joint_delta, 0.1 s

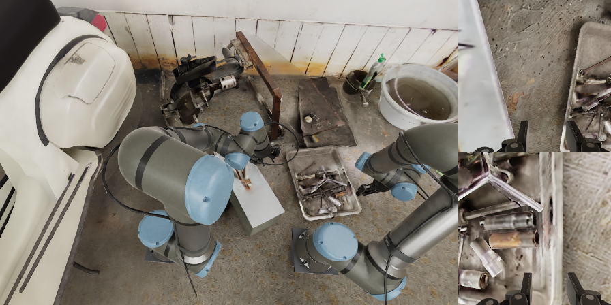R joints -124 -122 -128 -32 101 -46, 295 -576 81, -3 26 -97, 20 -95 -26, 37. L joints -113 -100 -129 -33 73 -43, 347 -98 250, 4 -33 -94, 32 -89 32, 40. Camera -161 48 1202, 49 2 -87, 7 -100 1

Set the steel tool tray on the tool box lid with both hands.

R500494504497496496499 L497496504501501497499
